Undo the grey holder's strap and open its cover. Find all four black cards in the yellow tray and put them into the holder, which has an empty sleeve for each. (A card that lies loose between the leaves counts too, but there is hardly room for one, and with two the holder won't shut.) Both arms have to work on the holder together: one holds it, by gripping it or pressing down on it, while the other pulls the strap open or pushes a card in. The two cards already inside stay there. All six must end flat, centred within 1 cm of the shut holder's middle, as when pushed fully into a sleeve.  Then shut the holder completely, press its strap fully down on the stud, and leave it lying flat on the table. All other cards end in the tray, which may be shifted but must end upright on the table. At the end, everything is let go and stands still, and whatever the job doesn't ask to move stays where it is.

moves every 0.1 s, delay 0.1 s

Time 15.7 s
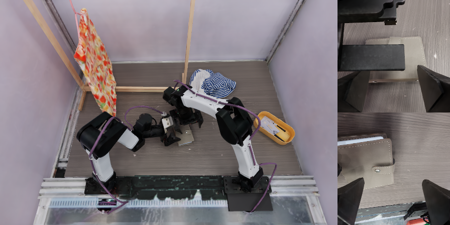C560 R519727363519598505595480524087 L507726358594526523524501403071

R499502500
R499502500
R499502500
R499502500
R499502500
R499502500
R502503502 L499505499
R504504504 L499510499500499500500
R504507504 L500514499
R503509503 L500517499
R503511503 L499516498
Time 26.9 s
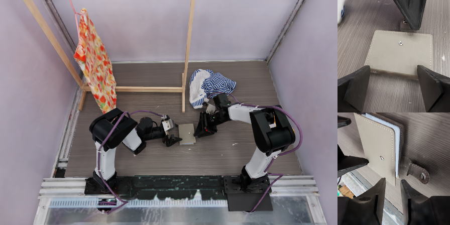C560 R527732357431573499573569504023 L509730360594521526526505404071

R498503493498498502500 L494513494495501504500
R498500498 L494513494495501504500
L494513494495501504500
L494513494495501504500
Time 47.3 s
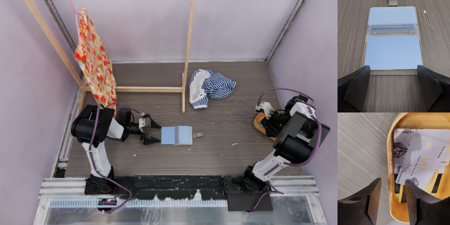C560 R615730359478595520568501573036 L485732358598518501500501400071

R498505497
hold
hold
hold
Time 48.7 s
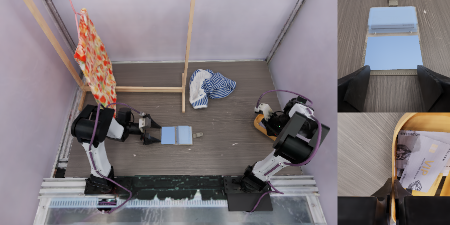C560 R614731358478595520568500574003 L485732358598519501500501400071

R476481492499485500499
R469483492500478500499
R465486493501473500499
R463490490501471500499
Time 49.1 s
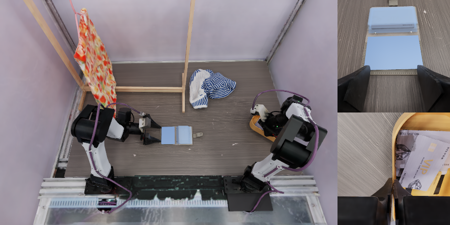C560 R608728356475596515558502581003 L485732358598519501500501400071

R463492490501470500499
R465493491502472500499
R475492494502478500499
R480495496502482500499
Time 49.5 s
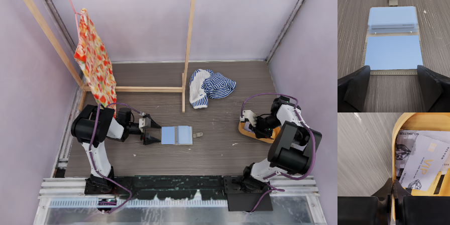C560 R597728352472596507534503594003 L485732358598519501500501400071

R483498497502485500499
R484499497502486500499
R488500499502489500499
R494500503503492500499
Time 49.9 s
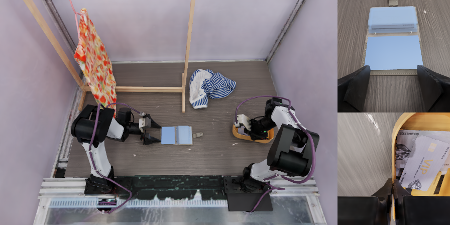C560 R592729350470596502521504598003 L485732358598519501500501400071

R496502504503494500499
R497501505504495500499
R497504505503496500499
R497506504502496500499
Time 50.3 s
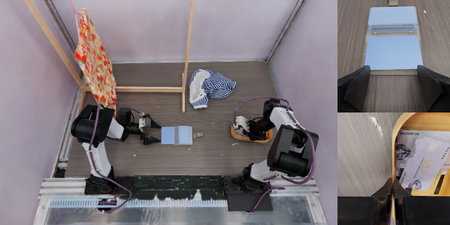C560 R591730350471596502517503598003 L485732358598519501500501400071

R497507503502497500499
R497506502
R497505501
R497503501
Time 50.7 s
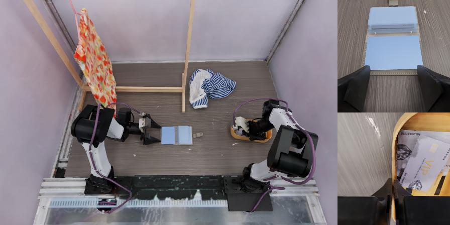C560 R591731351471596504516501599003 L485732358598519501500501400071

R497503500
R497503500
R497503499
R497503499
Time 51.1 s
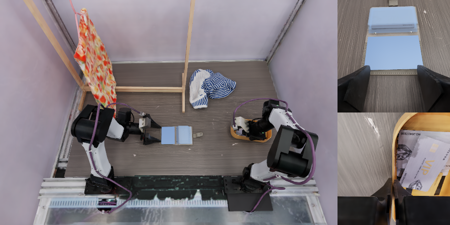C560 R591731351471596504515500599003 L485732358598519501500501400071

R497502499
R498502498
R498502498
R498502498
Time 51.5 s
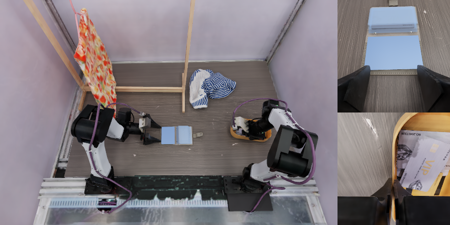C560 R591732352472596505515499599003 L485732358598519501500501400071

R498501498
R498501498
R498501498
R498501498
R498501498
R498501498
R498501498498500501526
R498501498498499501526
R499500498499500501523
R501495502
R502494502
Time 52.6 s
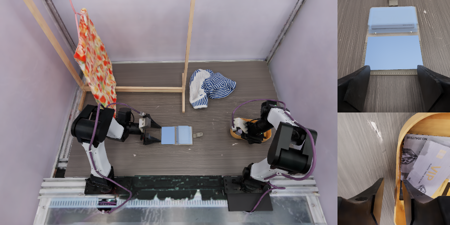C560 R590734350470596501513503599028 L485732358598519501500501400071

R501494502
R501494502
R500488502
R500483502
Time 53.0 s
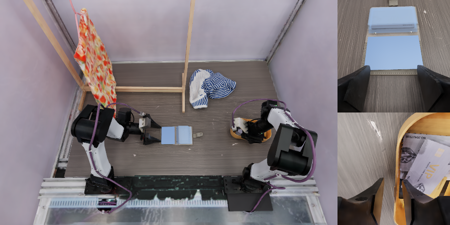C560 R590732350471596502513502599028 L485732358598519501500501400071

R500478504500502499500
R501475509500503497500
R502477512499506494532
R502482513497509491532
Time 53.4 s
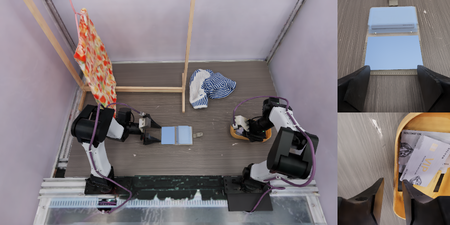C560 R590727351471596503514501599032 L485732358598519501500501400071

R504489515496513487525
R506495517495516485500
R508500515496515486500
R509502516496515487500
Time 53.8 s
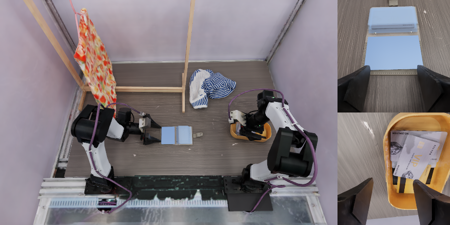C560 R588724355480598501520503598060 L485732358598519501500501400071

R510501517498514487500
R510500520500513488500
R509500519501511489500
R509500518501511489500
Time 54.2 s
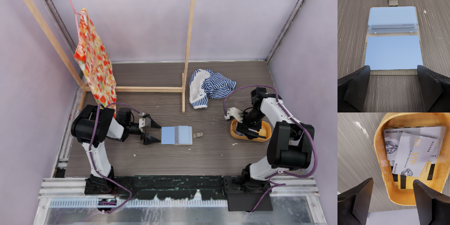C560 R589725356489599497529506596060 L485732358598519501500501400071

R508500520501511489500
R507500520502510490500
R506500517502508492500
R506500514503506493500
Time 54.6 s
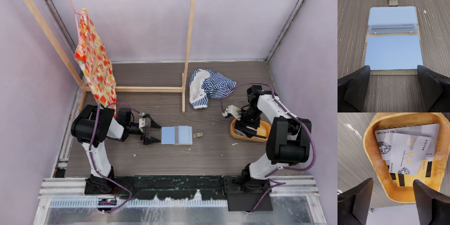C560 R589725359495600496535506594060 L485732358598519501500501400071

R506499513503505495500
R505499513503504496500
R505499513503503496500
R505499513503503496500
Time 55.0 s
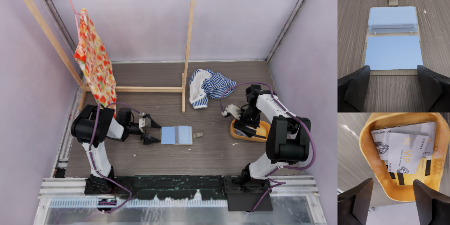C560 R589725359497600496537505593060 L485732358598519501500501400071

R504499510503502497500
R503500507503502498500
R502500504
R501500502
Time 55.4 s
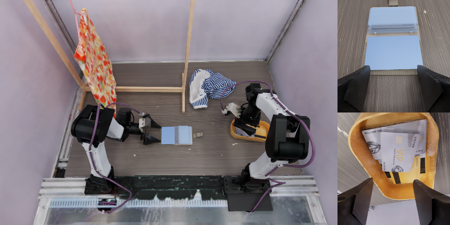C560 R590725361500600497539503592060 L485732358598519501500501400071

hold
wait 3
R504501498499501501500
R508502497498503501500
R511503496498504501500
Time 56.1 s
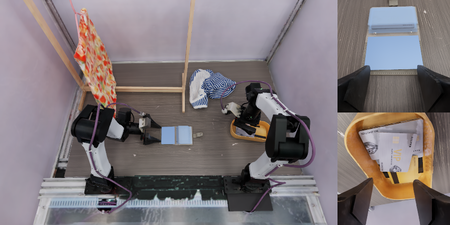C560 R591725362500600499540501592060 L485732358598519501500501400071

R512504496497504501500
R509505497498503501500
R506505498
R503505499
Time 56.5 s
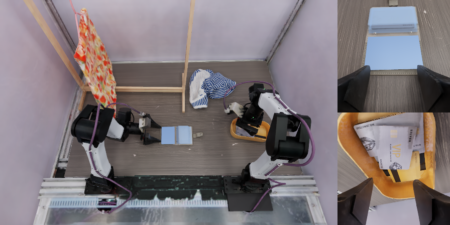C560 R593726361500600497544502590060 L485732358598519501500501400071

R502507499
R502513499
R502518497
R501522496
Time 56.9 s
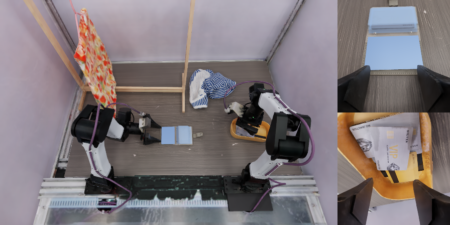C560 R594727363500600499544501590060 L485732358598519501500501400071

R501522493497500501500
R501520494
R501517495
R501516494
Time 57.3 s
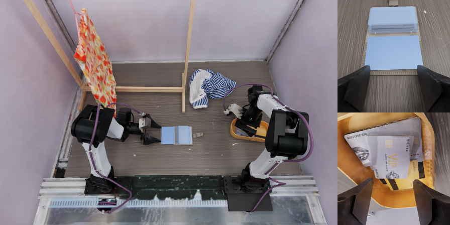C560 R594731363500600498544502590060 L485732358598519501500501400071

R501516494
R501517493
R501514493
R501511492
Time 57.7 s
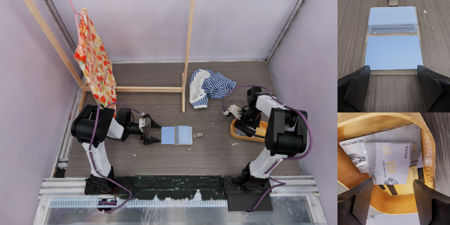C560 R594734363500600498544501590060 L485732358598519501500501400071

R501508492
R501507492
R501507491497500501500
R501507491497500501500
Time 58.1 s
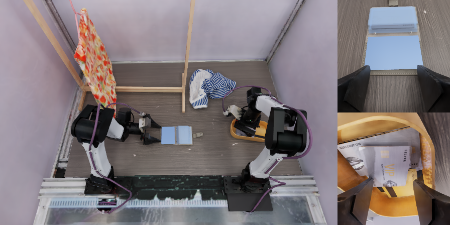C560 R594735363500600499544501590060 L485732358598519501500501400071

R500506491497500501500
R500505494
R499503496
R500502498
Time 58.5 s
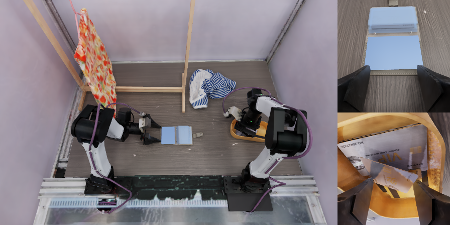C560 R594736362500600497545502589060 L485732358598519501500501400071

R500502498
R500502498
R499501498
R499501498
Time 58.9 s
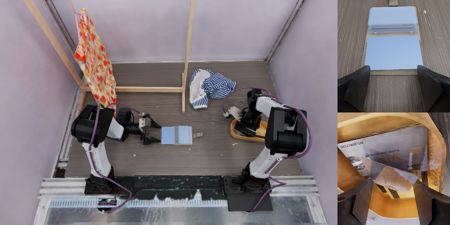C560 R595736362500600497544502590060 L485732358598519501500501400071

R499501498
R500501498
hold
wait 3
R499500500500500501484
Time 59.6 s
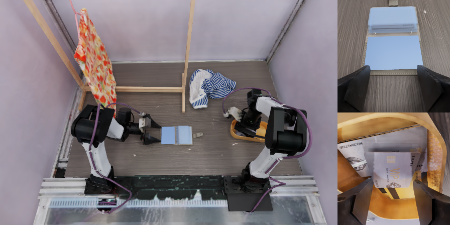C560 R595736362500600497544503590060 L485732358598519501500501400071

R499500500500500501484
R499500499500500501488
R498500498499500501492
R498500498499500501492
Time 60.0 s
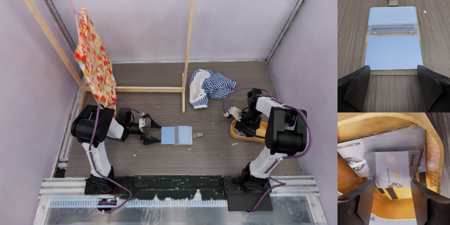C560 R595737362500600498544502590053 L485732358598519501500501400071

R498499498499500501492
R498500498
R498500498
R499495499
R500491500499499501490
R505487500500496500490
R510484500500494500490
R519483501501490499490
R527483504503487499490
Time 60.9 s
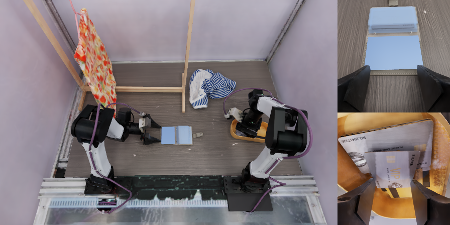C560 R596736360499600494542506591053 L485732358598519501500501400071

R532483507505483498490
R532484510507482497490
R526484513507483496490
R522486514508484496490
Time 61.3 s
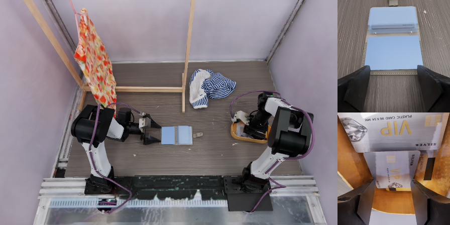C560 R603736357497600492532509594053 L485732358598519501500501400071

R520488514507486496490
R520489513507489496490
R516489513507492496490
R513491514507493495490
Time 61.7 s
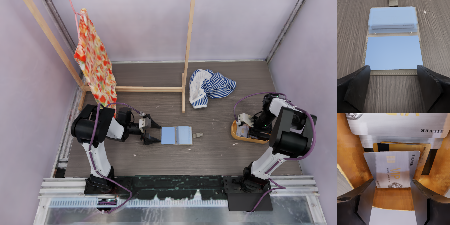C560 R607736357497600492522508597053 L485732358598519501500501400071

R512494514507494495490
R511496514507496495490
R511498513507497495490
R511499514507498495490
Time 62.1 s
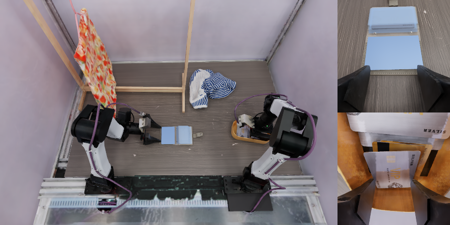C560 R608736357497600493517508598053 L485732358598519501500501400071

R510498513506498495490
R509498512506499495490
R509498512506499495490
R509498512506499495490
R509498512506499495490
R509498512505499495490
R509498512505499495490
R509498512505499495490
